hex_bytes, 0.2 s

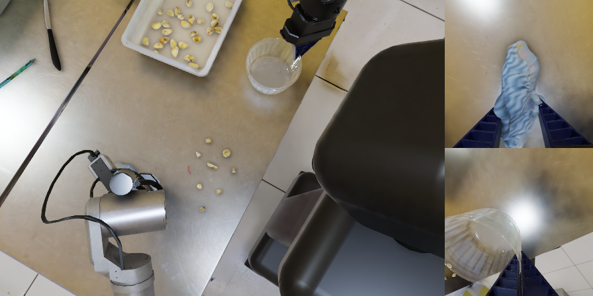R 180 788 385, -15 98 -16, 91 20 37, 5. L -204 833 62, -21 95 24, 75 0 66, 46. Camera 850, 0 98 19, 100 0 0

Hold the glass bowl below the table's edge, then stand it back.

7FA7E07827FF7F67F7FFF6C78447958867FF65E95F
